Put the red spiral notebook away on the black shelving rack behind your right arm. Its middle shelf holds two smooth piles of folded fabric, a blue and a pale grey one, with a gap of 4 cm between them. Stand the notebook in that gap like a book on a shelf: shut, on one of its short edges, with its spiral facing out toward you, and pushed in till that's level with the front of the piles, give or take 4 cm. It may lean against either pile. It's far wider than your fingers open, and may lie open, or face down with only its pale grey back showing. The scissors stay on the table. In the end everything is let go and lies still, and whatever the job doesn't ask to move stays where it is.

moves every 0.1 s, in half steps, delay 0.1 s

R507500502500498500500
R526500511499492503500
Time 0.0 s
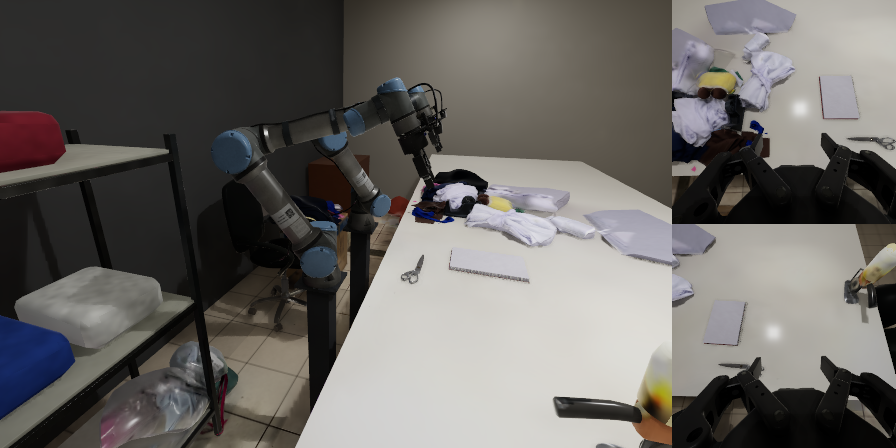C521 R575567500545588487472500404088 L630567671546587485466502406088

R555502522496484508500
R587504537495474510500
R613512552493468513500
R637522570492460515500
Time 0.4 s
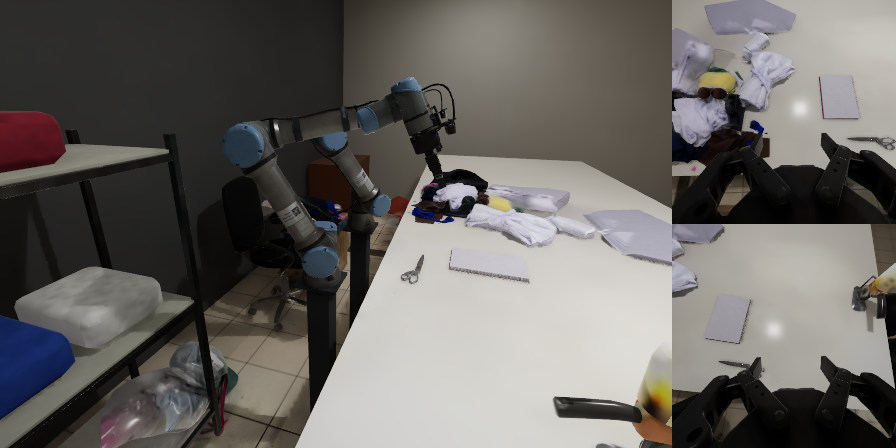C521 R586568505542590490484497401088 L630567671546587485466502406088

R656534587491454518500
R669552604490448520500
R677572622490444520500
R681594640490442520500
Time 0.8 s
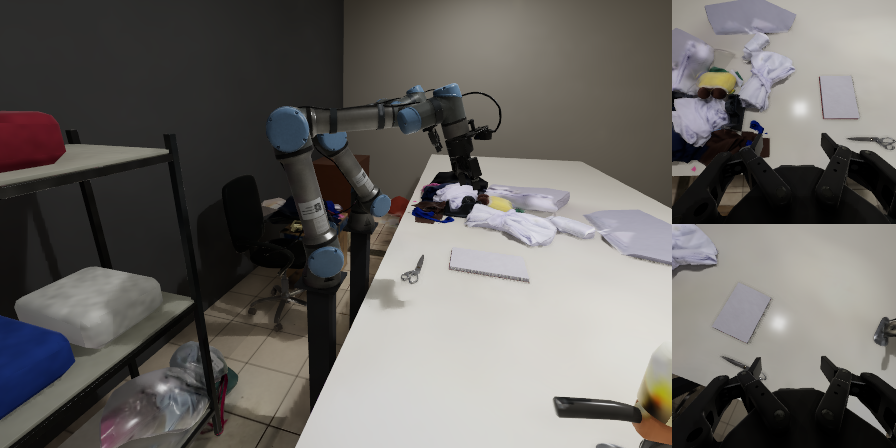C521 R614575521533594496514491401088 L630567671546587485466502406088

R677614656491440519500
R666636668491438519500
R652656676491438519500
R632672678491440519500
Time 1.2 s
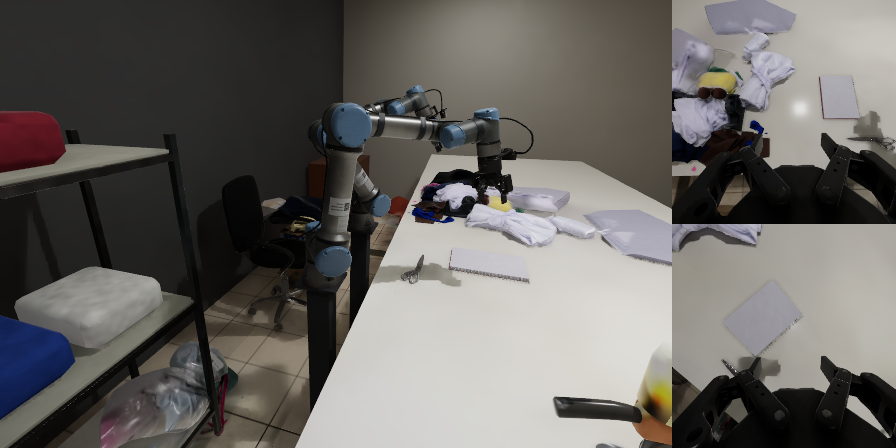C521 R649601554520598501556489418088 L630567671546587485466502406088

R611682677491442519500
R588686671493446519500
R566684662495448516500
R545672643496454514500
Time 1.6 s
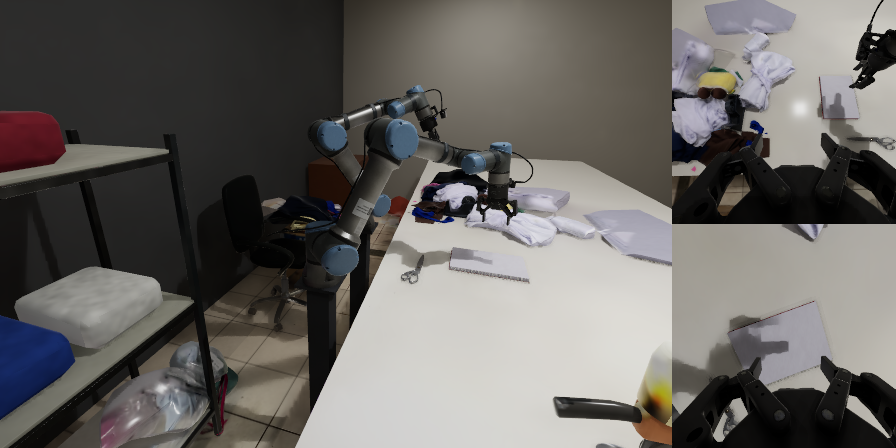C521 R667634585508600502582495443088 L630567671546587485466502406088

R528656621497460511500
R517632600497468511500
R508600573499476509500
R504562545499486504500
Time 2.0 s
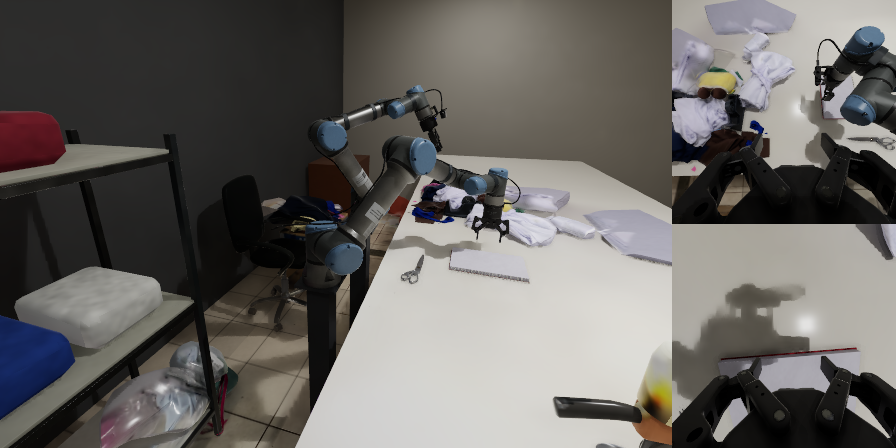C521 R671659604500600501593500462088 L630567671546587485466502406088

R500528519
R501506508
R499504503
hold
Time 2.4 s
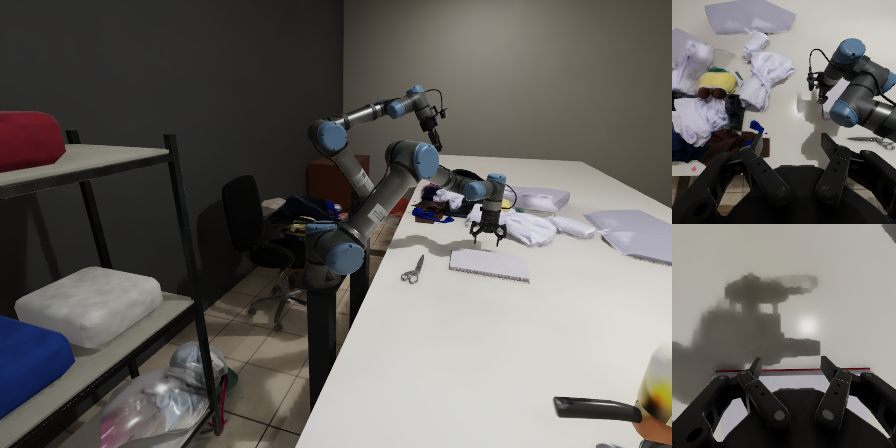C521 R671663607500600501593500464088 L630567671546587485466502406088

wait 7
R500504500
R500506500
R500506500
R497506499
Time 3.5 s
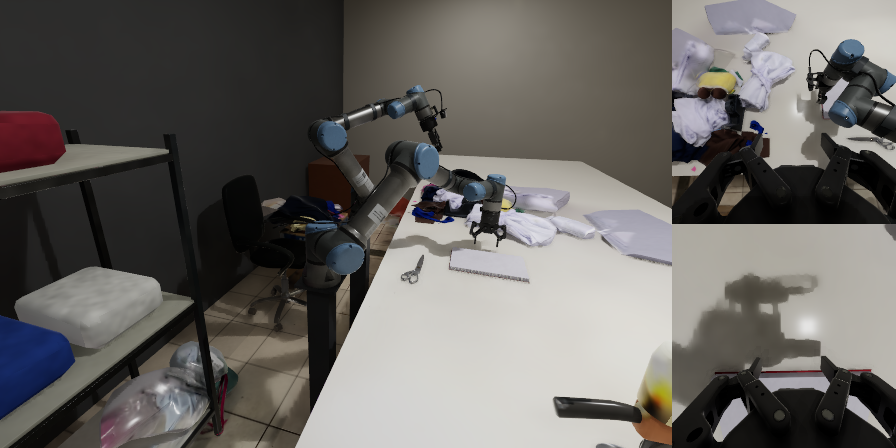C521 R671663607500600501594500465088 L630567671546587485466502406088

R497508499
R497506499
R499506498
R497506499
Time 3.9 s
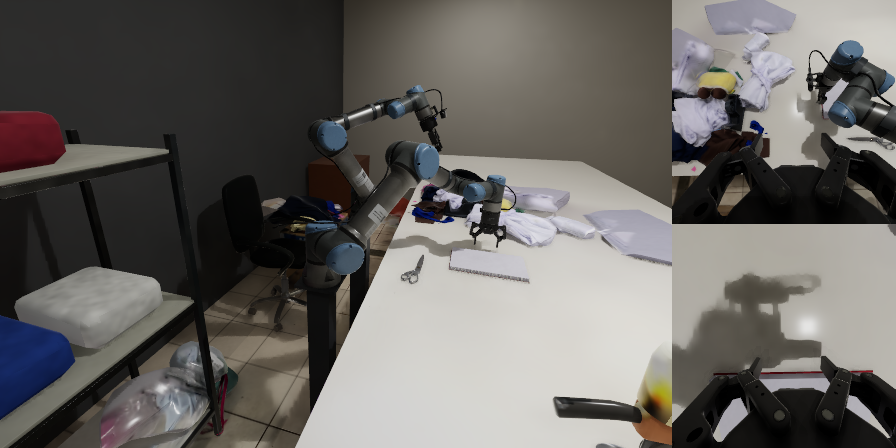C521 R671664607500600501594500465088 L630567671546587485466502406088

R497508499
R497508499
R499508498
R497508499
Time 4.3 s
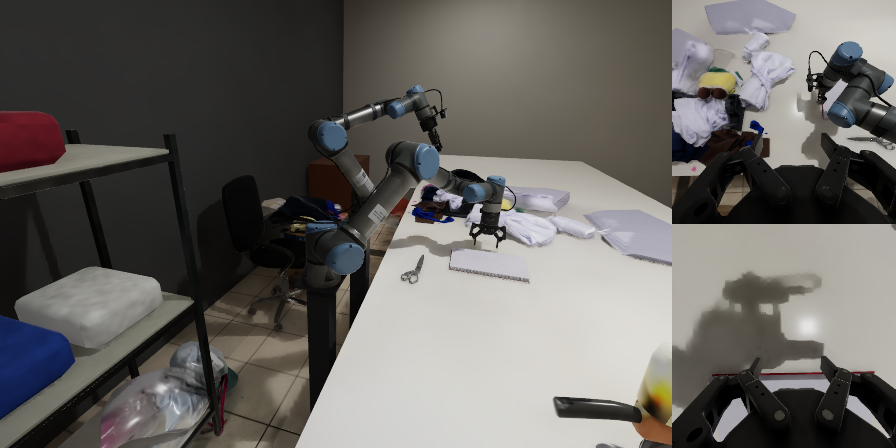C521 R671665607500600501594500465088 L630567671546587485466502406088

R497506499
R499504498
R499506498
R499508498
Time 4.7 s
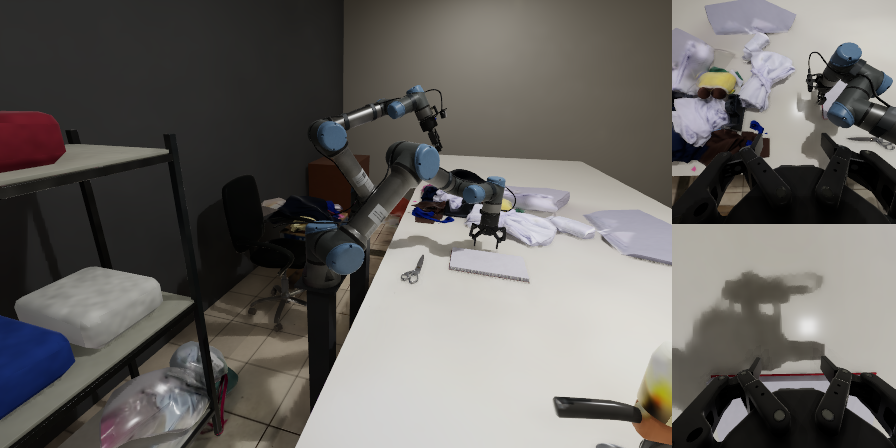C521 R671666607500600501594500465088 L630567671546587485466502406088

R499506498
R497506499
R497508499
R497506499
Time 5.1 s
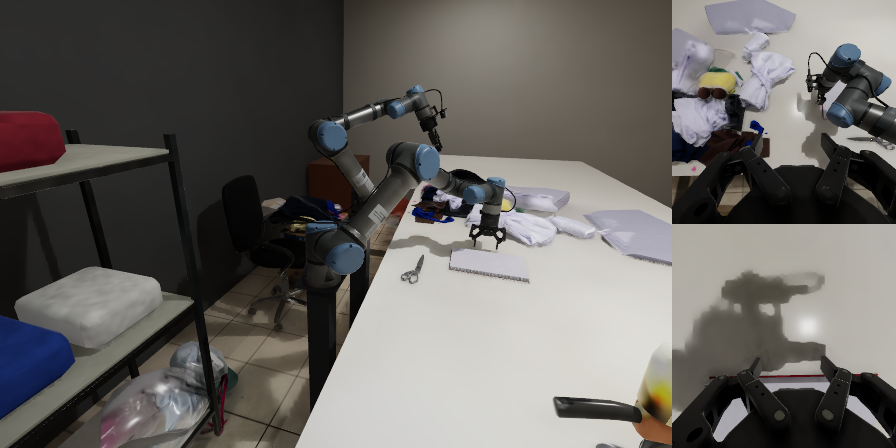C521 R671667607500600501594500465088 L630567671546587485466502406088

R497506499
R497506499
R497508499
R497510499
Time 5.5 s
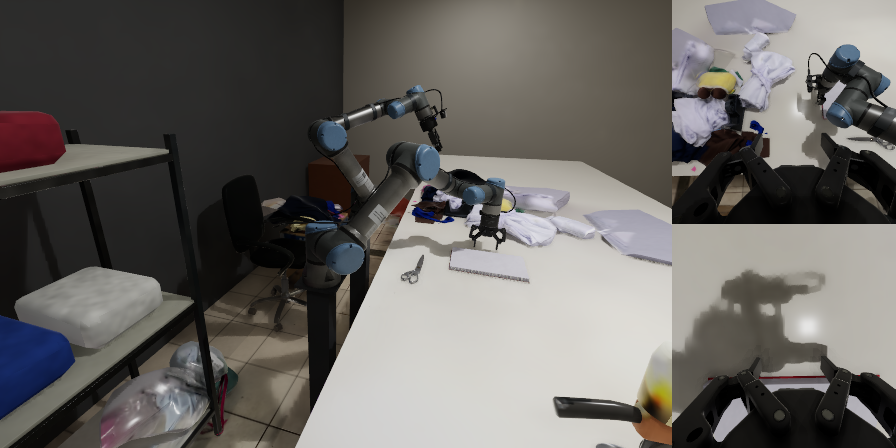C521 R671667607500600501594500465088 L630567671546587485466502406088

R497508499
R497508499
R497506499
R497508499
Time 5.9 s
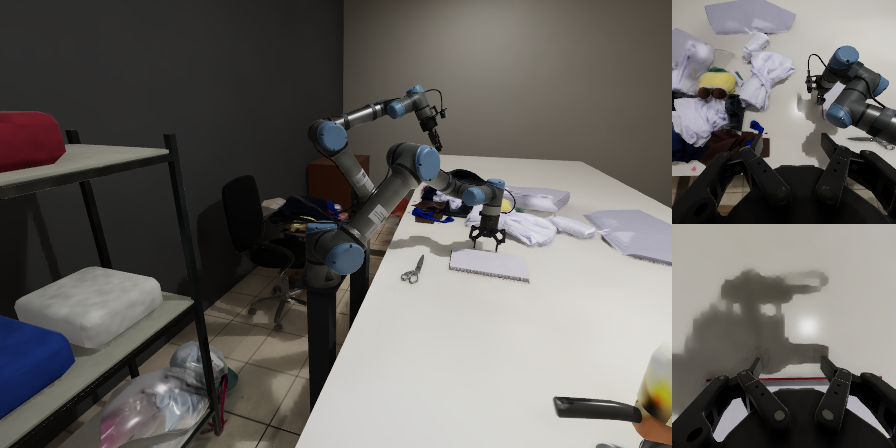C521 R671668607500600501594500465088 L630567671546587485466502406088

R497506499
R497508499
R497508499
R497508499
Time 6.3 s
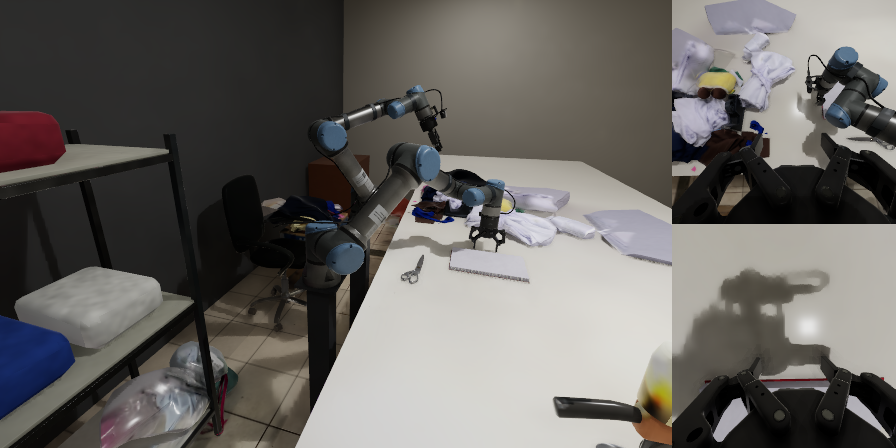C521 R671669607500600501594500465088 L630567671546587485466502406088

R497508497
R497506497
R499506498
R499506498
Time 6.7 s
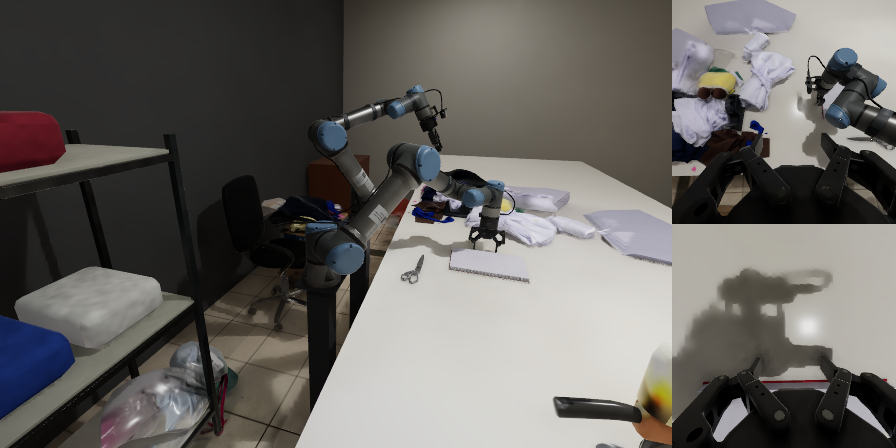C521 R671670607500600501594500465087 L630567671546587485466502406088

R499508498
R499506498
R497508499
R497508497
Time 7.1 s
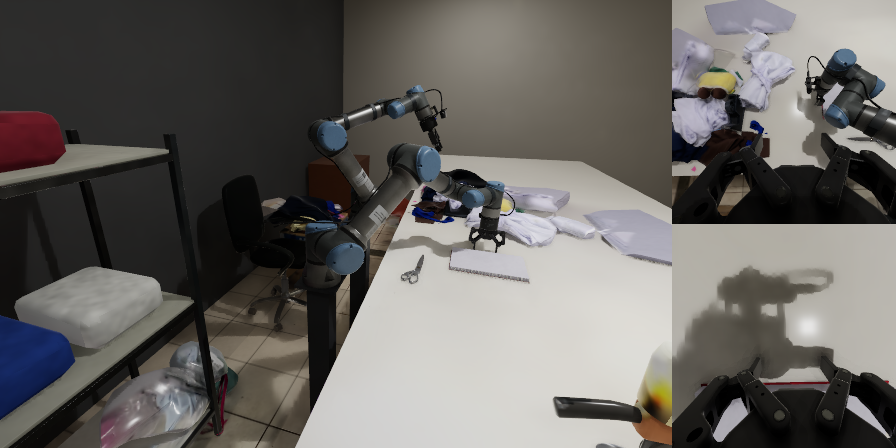C521 R671671607500600501594500465087 L630567671546587485466502406088

R497506497
R499506498
R499508498
R500500500
hold
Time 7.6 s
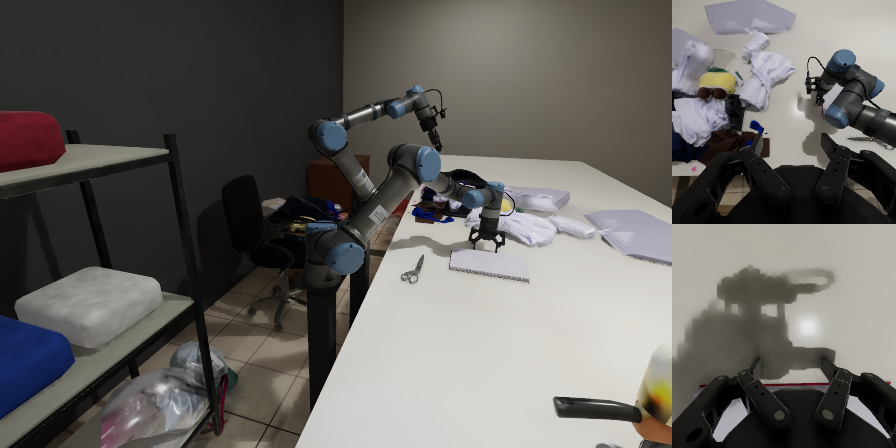C521 R671671607500600501594500465088 L630567671546587485466502406088

hold
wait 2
R499498490
R497494478
R494494466
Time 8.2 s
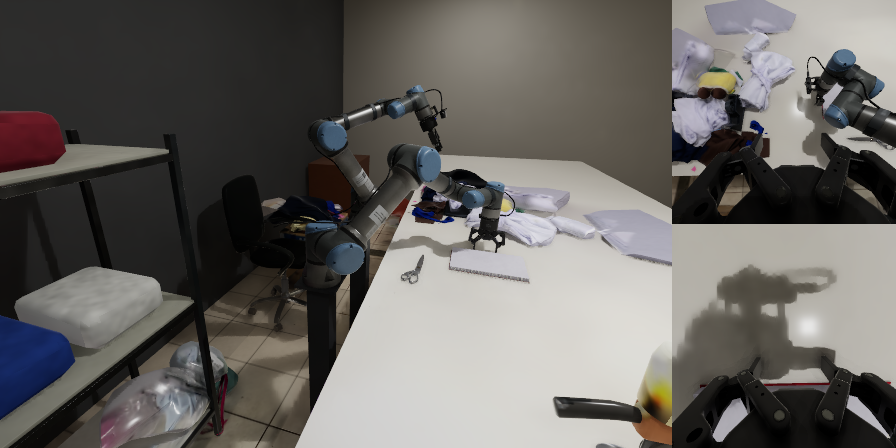C521 R671671607500600501594500465088 L630567671546587485466502406088

R490494463
R490496468
R490496468
R492496467500502500500
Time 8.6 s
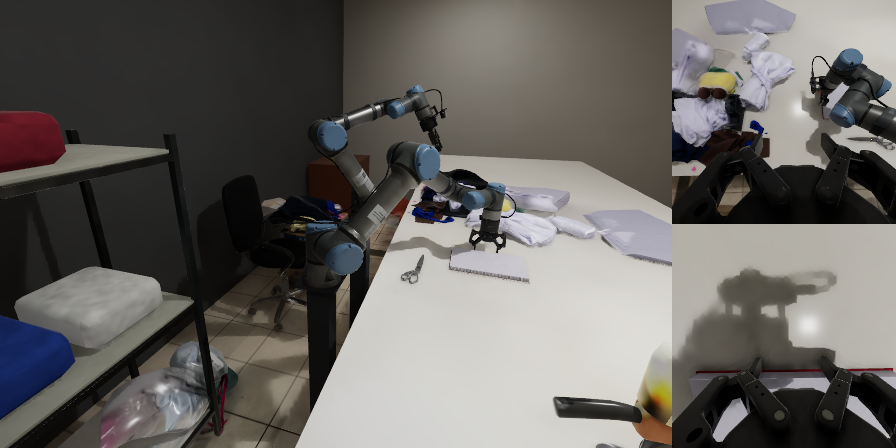C521 R669671601500600501594501465088 L630567671546587485466502406088

R490496463
R491496465500504500500
R490496469
R490496469499504498500
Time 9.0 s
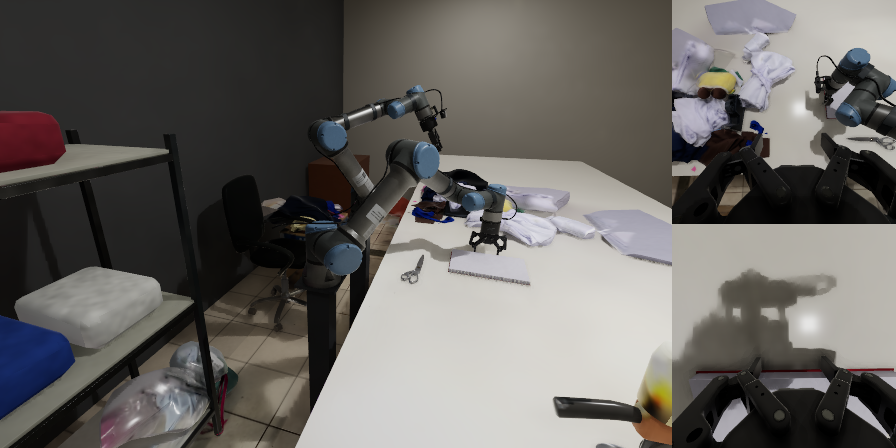C521 R667671595499600501593501463088 L630567671546587485466502406088

R490496468
R490496463500504500500
R491496465
R489496466500504500500
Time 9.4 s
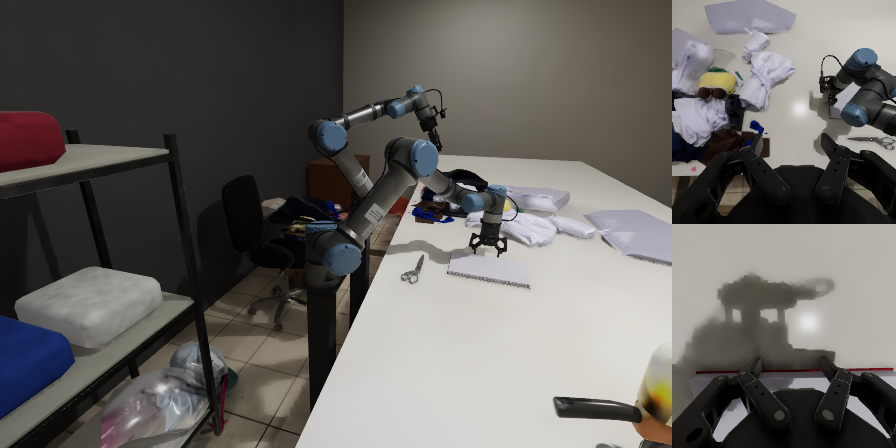C521 R665671589499600501592501461088 L630567671546587485466502406088

R487496466
R489496466499506498500
R490496469
R490496469
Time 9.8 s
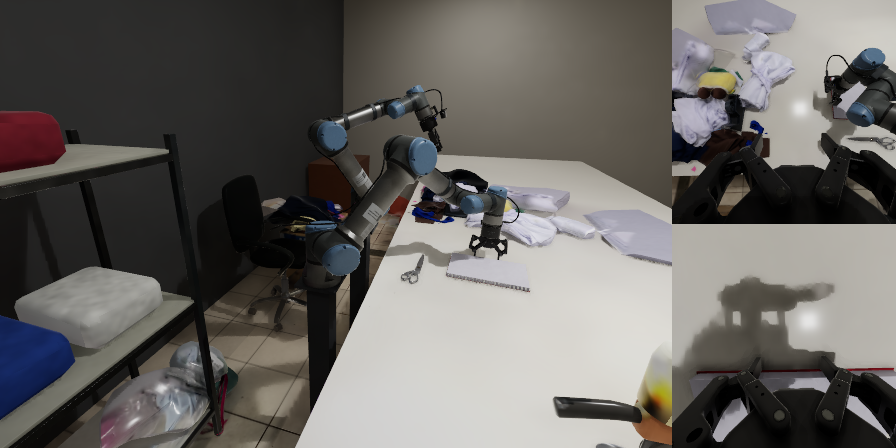C521 R664671585500600501591500460088 L630567671546587485466502406088

R490496468500504500500
R489496466
R487496466
R487496466500504500500
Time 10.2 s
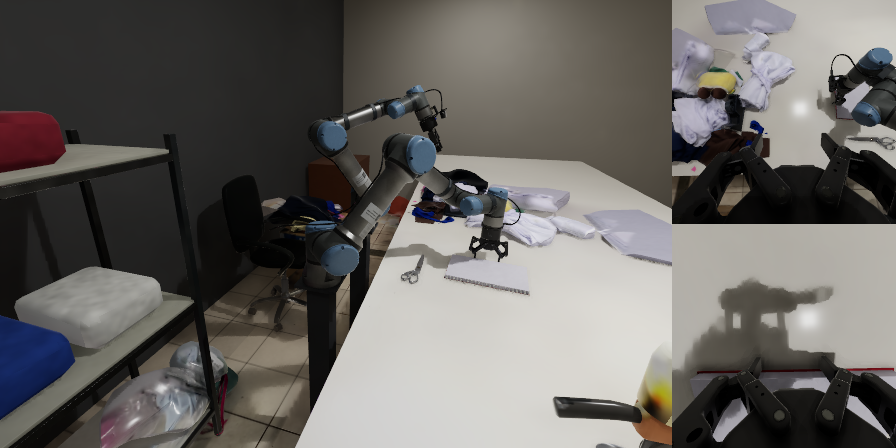C521 R662671579500600500591500458088 L630567671546587485466502406088

R487496466
R487496466
R488496470500504500500
R488498470
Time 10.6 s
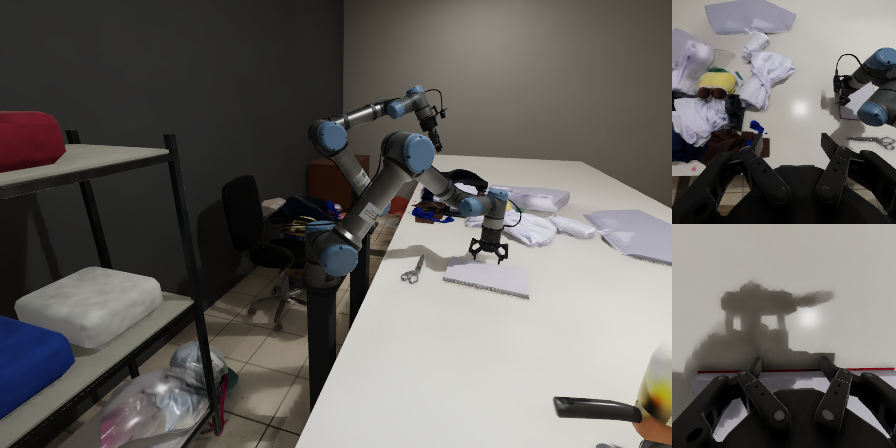C521 R659671574500600500590501456088 L630567671546587485466502406088

R488498468
R485498467500504500500
R487496466
R485496467499506498500
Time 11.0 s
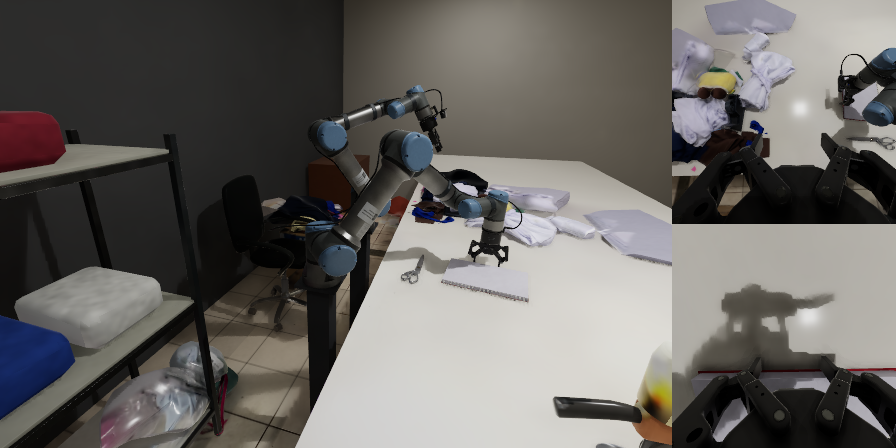C521 R657671569499600500589501454088 L630567671546587485466502406088

R485496467
R485496467
R488496470500504500500
R488496470
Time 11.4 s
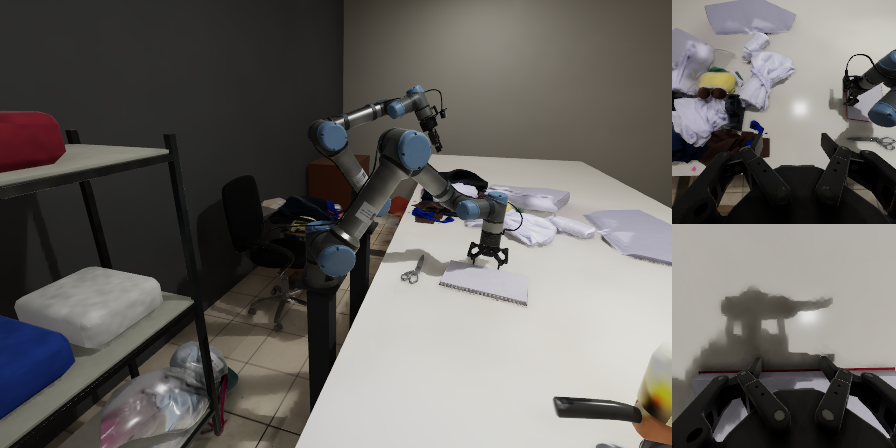C521 R654671563500600500588500452088 L630567671546587485466502406088

R486496469
R485498467500504500500
R483498467
R486498469500504500500
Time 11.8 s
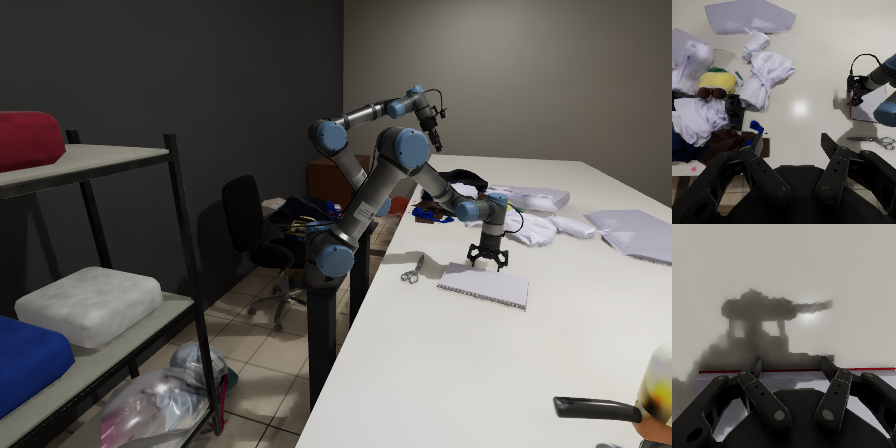C521 R652671558500600500587500450088 L630567671546587485466502406088

R483496467500504500500
R485496467
R487496471500504500500
R487498471
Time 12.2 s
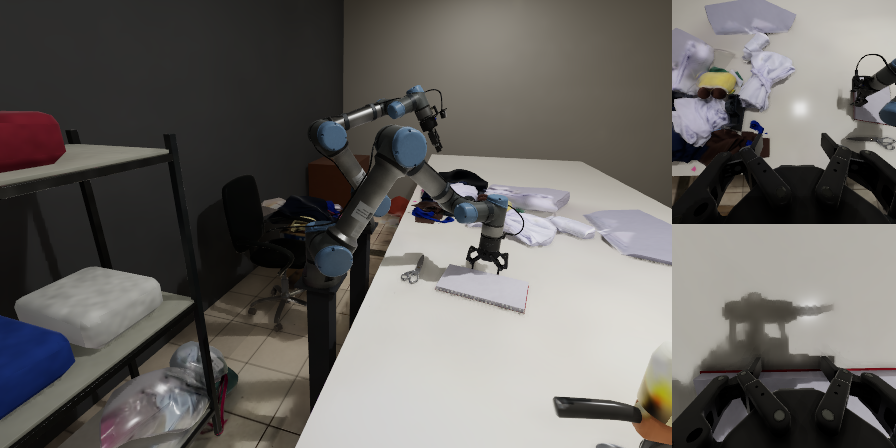C521 R649671553499600500586501448088 L630567671546587485466502406088

R485498471499504498500
R482498468
R483496467500504500500
R483496467500504500500
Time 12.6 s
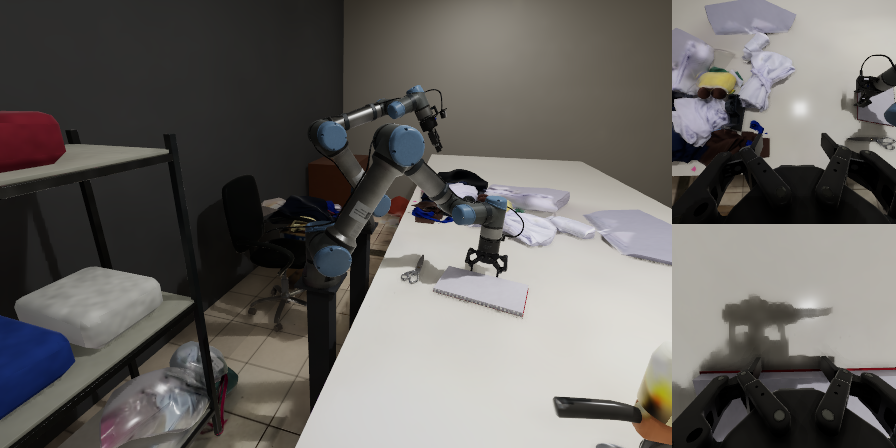C521 R647671548500600500585500447088 L630567671546587485466502406088

R483496467
R482498470500504500500
R485498471
R483498472500504500500
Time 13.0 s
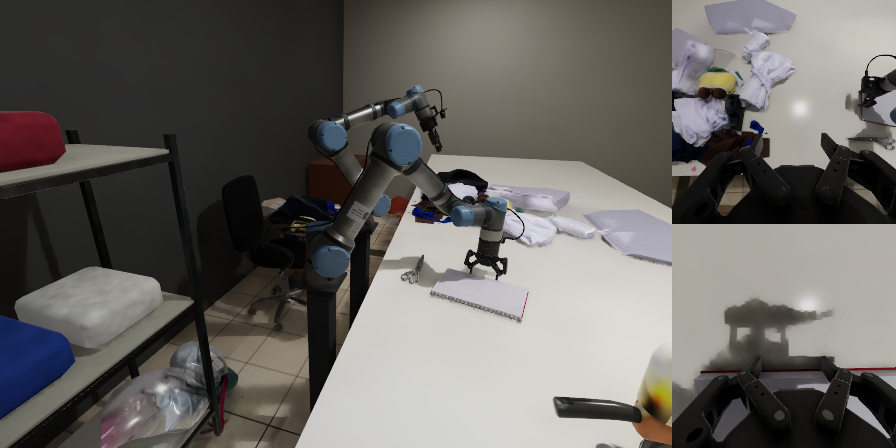C521 R644671543500600500584500445088 L630567671546587485466502406088

R482496470
R482496468499504498500
R482498470500504500500
R482498470500506500500
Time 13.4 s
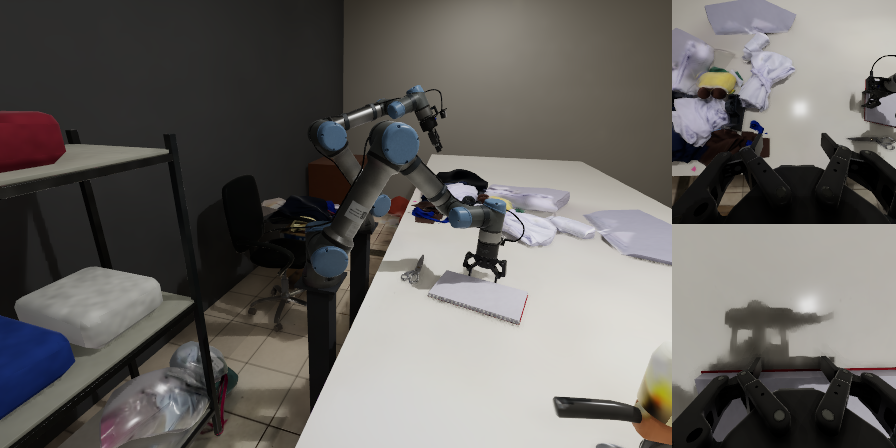C521 R641671538500600500582500443088 L630567671546587485466502406088

R482498470
R482498468
R483498472500504500500
R483496472
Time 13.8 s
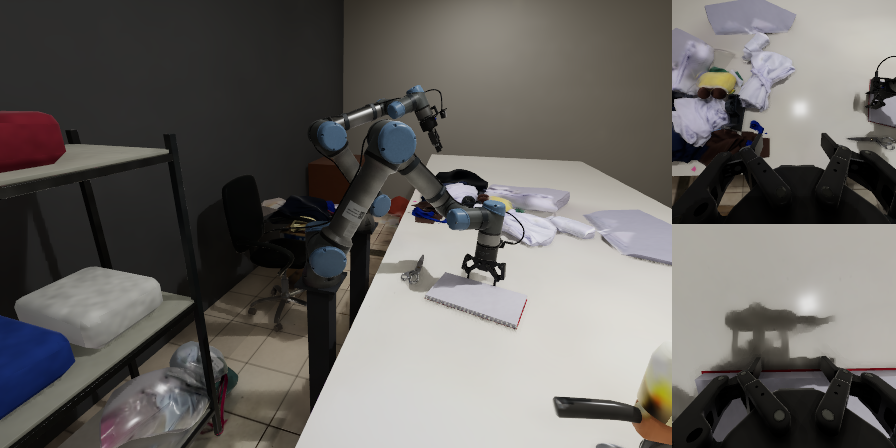C521 R637671533500600501581501441088 L630567671546587485466502406088

R481496473
R480498471499504498500
R480498471
R482498470500504500500
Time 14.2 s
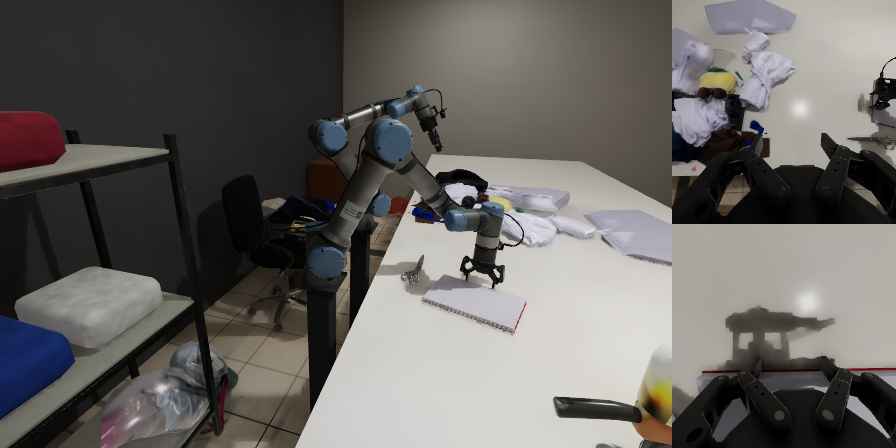C521 R635671529500600501580500440088 L630567671546587485466502406088

R480496469500504500500
R480498469
R481498473
R483498474500504500500
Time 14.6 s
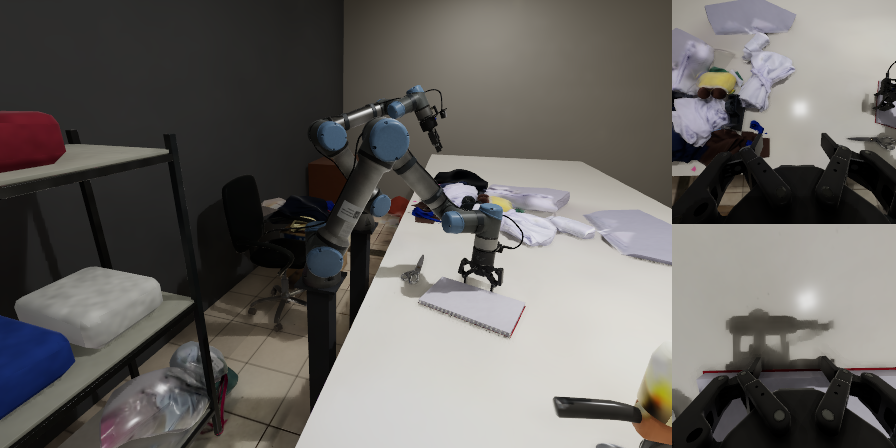C521 R631671524500600501579500438088 L630567671546587485466502406088

R481498474
R478498471
R478498471500504500500
R478498471
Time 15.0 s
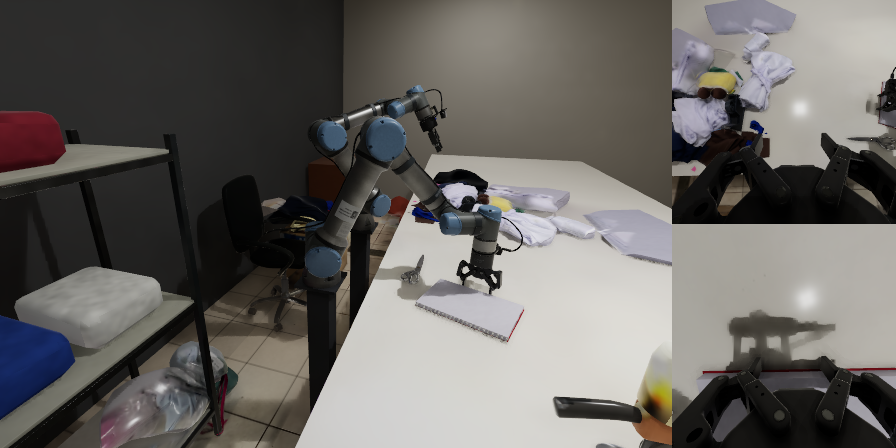C521 R628671519500600501577501437088 L630567671546587485466502406088

R480498471500506500500
R478498471
R481496474
R480498475
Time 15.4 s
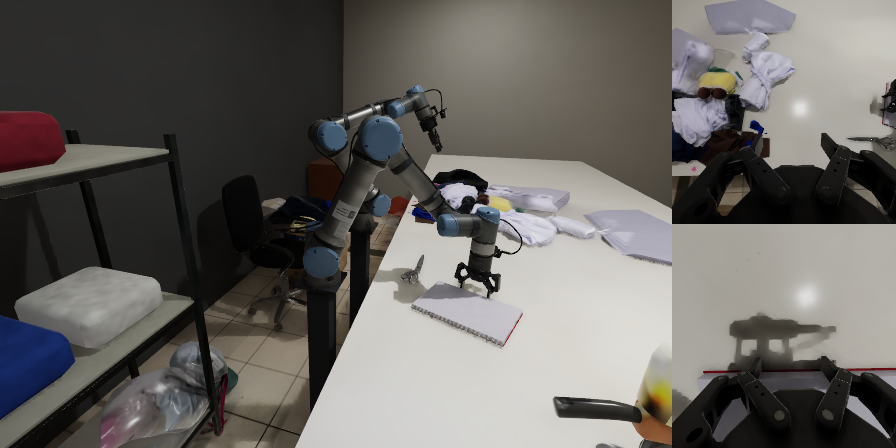C521 R625671515500600501576501435088 L630567671546587485466502406088

R478498476
R473498475499498498500
R473496475
R475498474500496500500
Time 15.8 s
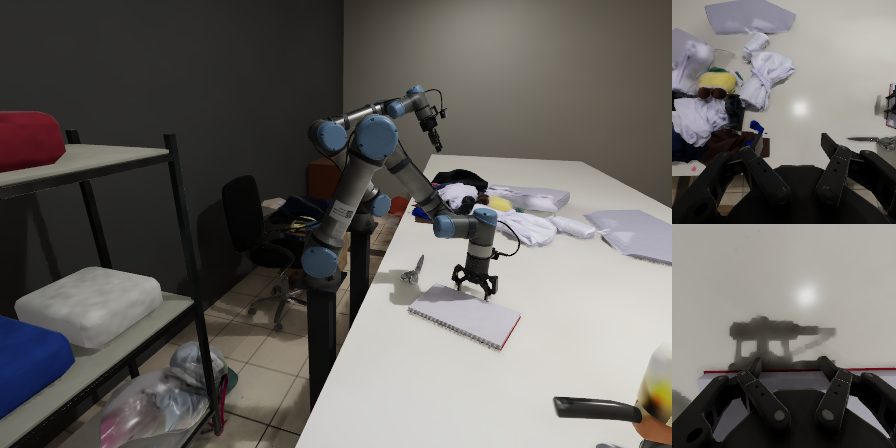C521 R621671511500600501576500435088 L630567671546587485466502406088

R475498474
R475498474500496500500
R476498478
R478498478500494500500
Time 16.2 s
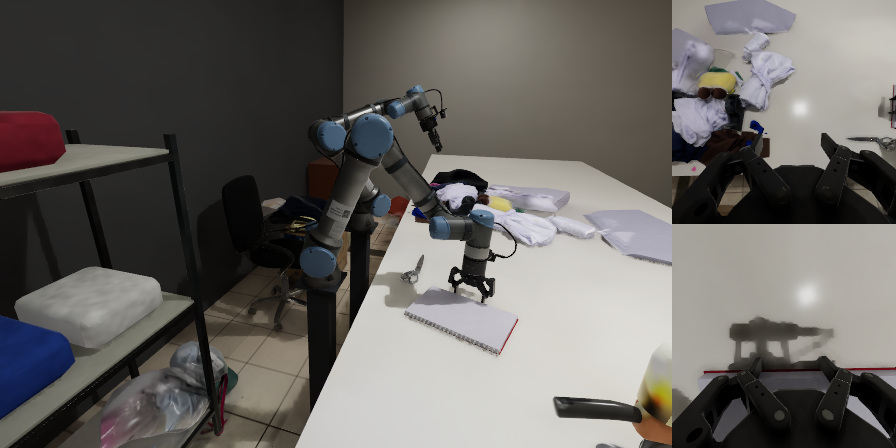C521 R616671506500600501577501437088 L630567671546587485466502406088

R476498478
R473498475500492500500
R473498475499494498500
R475498474499492498500
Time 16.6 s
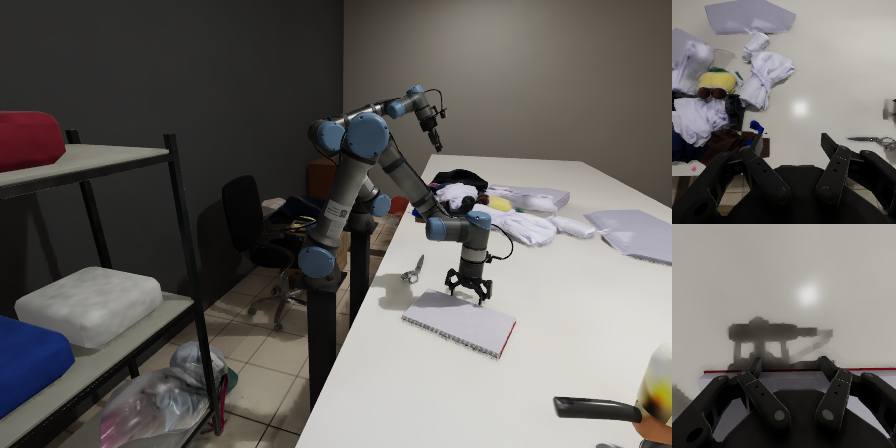C521 R612671502500600501580501441088 L630567671546587485466502406088

R475498474500494500500
R474498477500494500500
R476498478500494500500
R479498479
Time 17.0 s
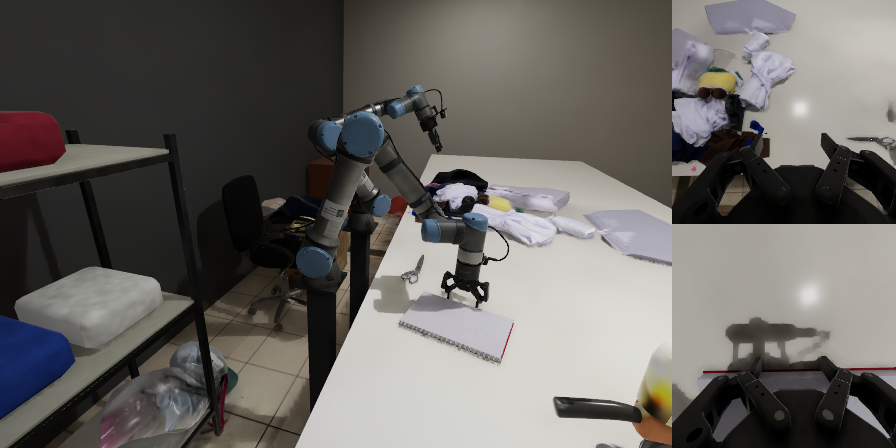C521 R608671499500600501582501443088 L630567671546587485466502406088

R483498480498496501500
R481498481498496501500
R484500482
R484500484500496500500
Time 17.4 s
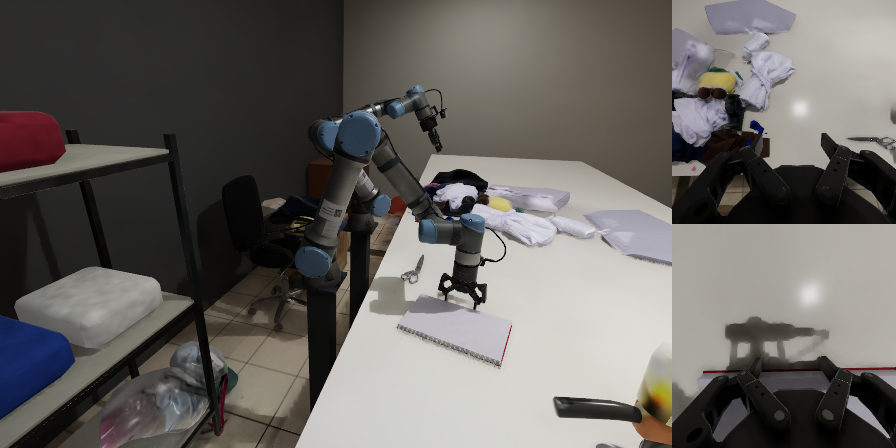C521 R605671495500600500584500446088 L630567671546587485466502406088

R487498485
R488498487500496500500
R490498488
R491498490500496500500
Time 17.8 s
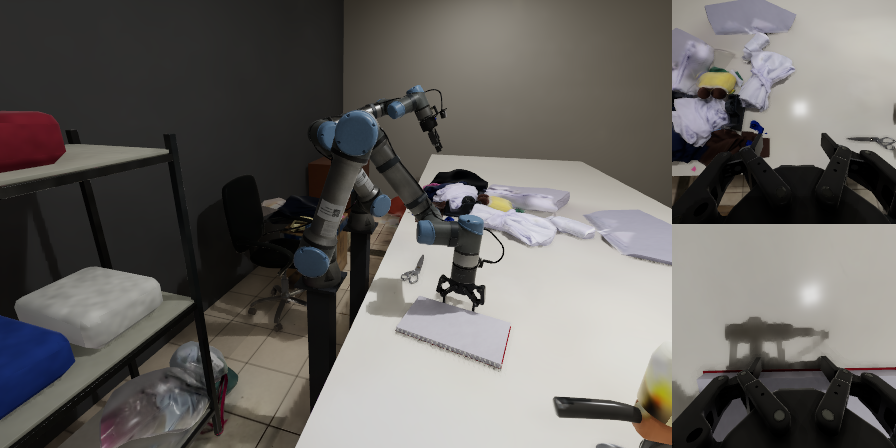C521 R603671493500600501585501448088 L630567671546587485466502406088

R490498488
R491498490
R491500490
R491498492
